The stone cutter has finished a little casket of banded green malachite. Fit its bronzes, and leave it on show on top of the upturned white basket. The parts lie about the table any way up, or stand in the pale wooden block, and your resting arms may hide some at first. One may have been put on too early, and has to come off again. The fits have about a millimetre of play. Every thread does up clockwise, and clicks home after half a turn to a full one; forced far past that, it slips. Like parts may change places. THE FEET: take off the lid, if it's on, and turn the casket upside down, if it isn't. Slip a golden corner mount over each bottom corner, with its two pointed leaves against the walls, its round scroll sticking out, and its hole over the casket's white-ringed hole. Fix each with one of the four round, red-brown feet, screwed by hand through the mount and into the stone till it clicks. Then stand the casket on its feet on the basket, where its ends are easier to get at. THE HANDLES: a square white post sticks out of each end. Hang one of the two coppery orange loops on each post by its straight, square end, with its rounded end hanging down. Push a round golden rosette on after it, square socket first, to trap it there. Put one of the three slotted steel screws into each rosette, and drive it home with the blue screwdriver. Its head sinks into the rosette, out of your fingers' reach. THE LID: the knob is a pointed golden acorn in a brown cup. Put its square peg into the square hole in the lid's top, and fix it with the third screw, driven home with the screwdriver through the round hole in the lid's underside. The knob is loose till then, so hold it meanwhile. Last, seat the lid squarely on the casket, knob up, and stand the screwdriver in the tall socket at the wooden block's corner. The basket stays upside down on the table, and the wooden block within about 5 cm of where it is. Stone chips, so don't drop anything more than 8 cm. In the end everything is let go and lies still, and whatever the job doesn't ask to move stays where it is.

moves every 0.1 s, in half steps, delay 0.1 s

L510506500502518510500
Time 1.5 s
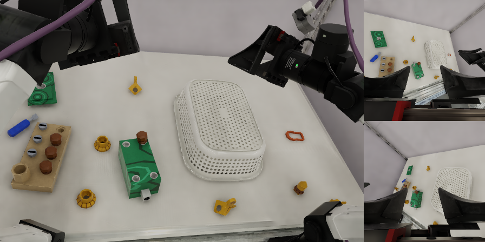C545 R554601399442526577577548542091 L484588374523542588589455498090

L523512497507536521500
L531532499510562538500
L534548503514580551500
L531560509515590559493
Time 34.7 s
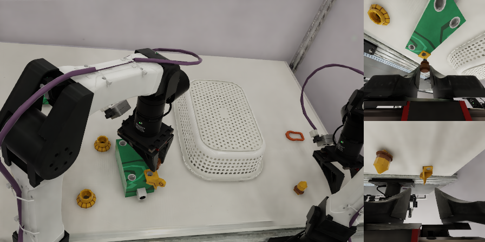C545 R641666362509595469597499523070 L513655360499600499556501583026

R495504481491498505500
R495502479489498504500
R494502477489498504500
R494502477489498504500
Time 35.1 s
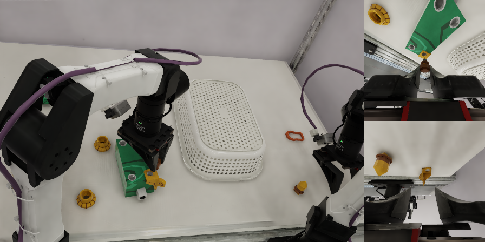C545 R641666362509595470597498523070 L513655360499600499556501583026

R494500477489498504500
R495498481491498505500
R496496485493498503500
R498496490
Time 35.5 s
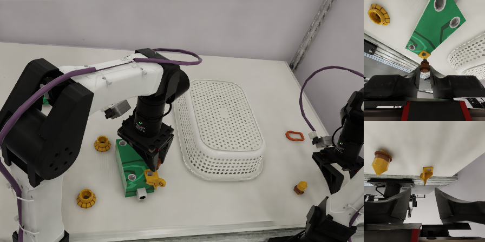C545 R641667360508594467597500524070 L513655360499600499556501583026

R497498493
hold
hold
hold
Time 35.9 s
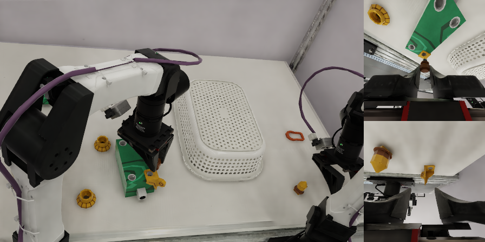C545 R640667359507594465597502525070 L513655360499600499556501583026

hold
L500504502
L501508506502500498490
L497516506502502500490
L493524503
L492522501
L492518501502502502490
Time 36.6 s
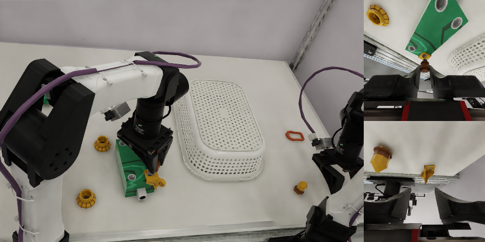C545 R640667359507594465597502525070 L512658359499600499556501583026

L493508503
L495502505
L495500507
L495500505
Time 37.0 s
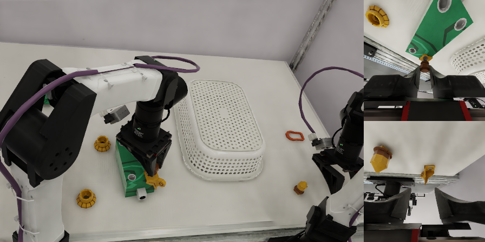C545 R640667359507594465597502525070 L512659359499600499557502582026

L495500505
L495500505
L495500503
L496498501
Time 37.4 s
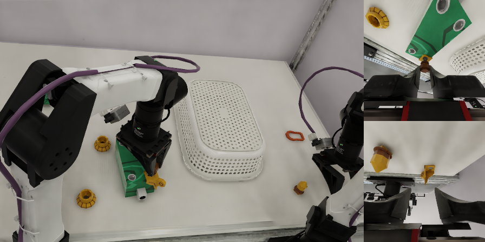C545 R640667359507594465597502525070 L512660359498600500557501582026

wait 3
L500498502
L500500502
L498502502
L498506502
L496506501
L496506501
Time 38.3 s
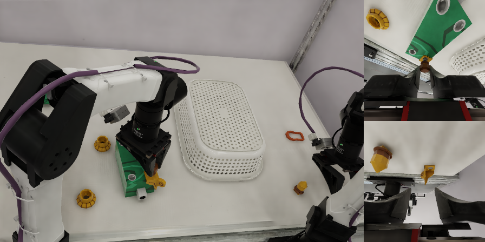C545 R640667359507594465597501525070 L511660359498600500558501582026

L497508504500496498490
L497512504500492500490
L499514506500478500490
L499516506498464500490
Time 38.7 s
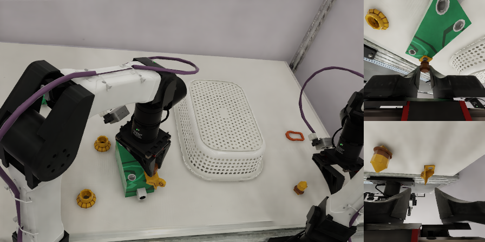C545 R640667359507594466597501525070 L511660359499600501558500582026

L499516506498450500490
L501518506498442500490
L501520506498446500490
L501520506498452500490
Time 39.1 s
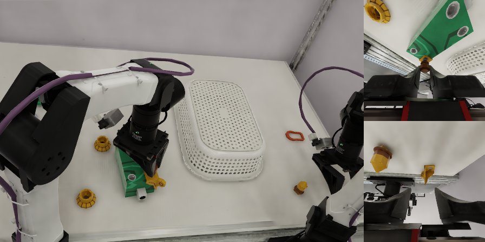C545 R640667359507594466597501525070 L511660359499600501540499592026

L499520504496466501490
L500520500496476501490
L500518500496484501490
L500516500496488501490
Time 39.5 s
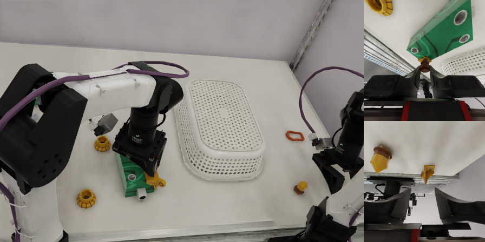C545 R640667359507594466597501525070 L511661359499600502530499595026

L502510500496492501490
L502510500496492501490
L502510500496492501490
L500510500496492501490
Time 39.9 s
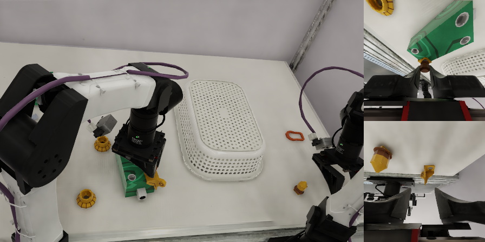C545 R640667359507594466597501525070 L511661360499600501528499596026

L500510500496496501490
L500510498
L500510498
L500510498
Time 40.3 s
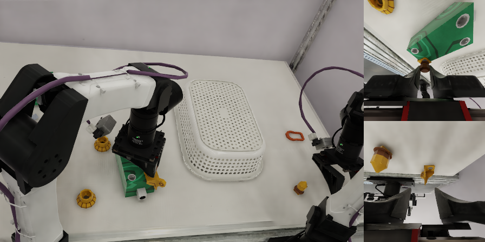C545 R640667359507594466597501525070 L511661360499600501526499597026

L500510498
L500510498
L500508498
L499508496496526501490
L497508493496552501490
L497506495496578501490
L495506495496594501490
L495506495496602501490
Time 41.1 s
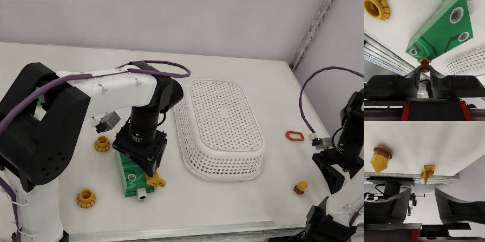C545 R640667359507594466597501525070 L511661360500600501547499588026

L494506497496604501490
L496508497495604503490
L496508499497602504490
L496508499497602504490
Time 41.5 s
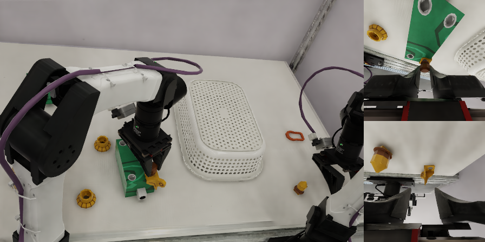C545 R640667359507594466597501525070 L512661360500600500580500560026

L494508501499602504490
L494508501499604504490
L496508501501606504490
L495508503501606504490
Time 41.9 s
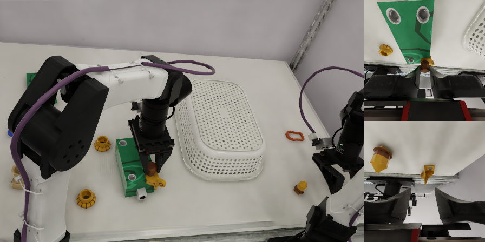C545 R640667359507594466597501525070 L512661360501600499596499527026

L497508504501606504490
L497508506501606504490
L499508506503604505490
L499508508503604505490
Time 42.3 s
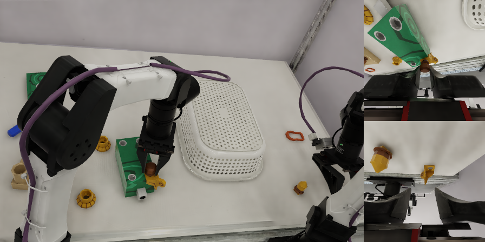C545 R640667359507594466597501525070 L512662360501600499598498483026

L501508508503604505490
L501508508501606504490
L503508509501606504490
L503508509501606504490
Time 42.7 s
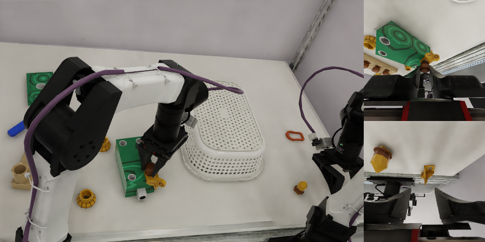C545 R640667359507594466597501525070 L512662360501600499578499438026

L503508509502606502490
L503508507502602502490
L505508507502600502490
L504508503502582502490
